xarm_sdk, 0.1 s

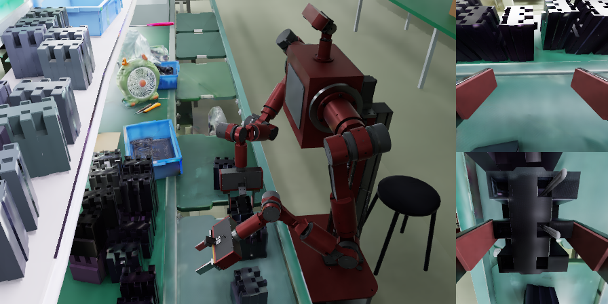R 299 146 120, 1 21 -98, 100 1 1, 82. L 469 420 144, 78 -1 -63, -2 -100 -1, 91. Camera 473 1313 1171, -9 -82 -56, -99 10 0
right.set_servo_cartesian([299.1, 146.5, 120.1, 179.6, -12.1, 90.4])
right.set_gripper_position(762)
left.set_servo_cartesian([468.9, 419.6, 143.7, -178.8, -50.8, -2.0])
left.set_gripper_position(844)

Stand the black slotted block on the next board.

right.set_gripper_position(850)
left.set_servo_cartesian([468.2, 418.4, 142.2, -178.7, -50.8, -2.1])
